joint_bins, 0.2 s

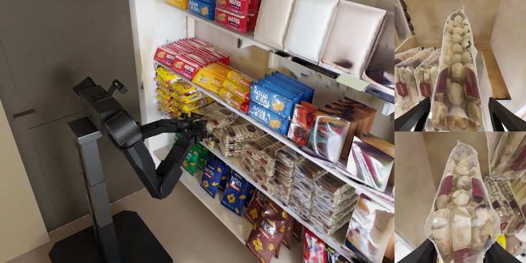R joints -18 13 22 -99 -109 -21 -4, 653 -89 212, 93 36 -1, -1 0 -100, 50. L joints 22 3 -32 90 99 21 14, 659 -46 212, 94 -33 -1, 0 -1 100, 66. Torso joints 40. Base. Camera -366 -1431 1321, 48 67 -56, 81 -58 0

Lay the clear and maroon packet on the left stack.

128 128 128 128 128 128 128 112 130 126 125 127 132 126 130 144 128 128 128 128
